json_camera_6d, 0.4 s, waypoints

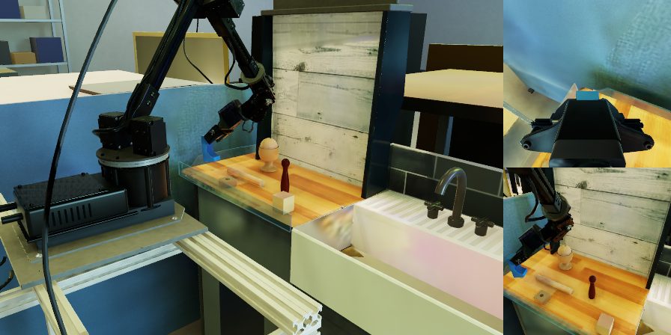R -88 -71 959, -73 50 46, 41 -22 88, 29. Camera 324, 0 -95 -32
{"arm": {"position": [-0.088, -0.071, 0.959], "rotation": [-0.538, -0.842, 0.048, 0.415, -0.215, 0.884], "gripper": 0.029}}

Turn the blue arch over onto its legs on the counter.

{"arm": {"position": [-0.089, -0.062, 0.968], "rotation": [-0.474, -0.876, -0.091, 0.355, -0.285, 0.891], "gripper": 0.000}}
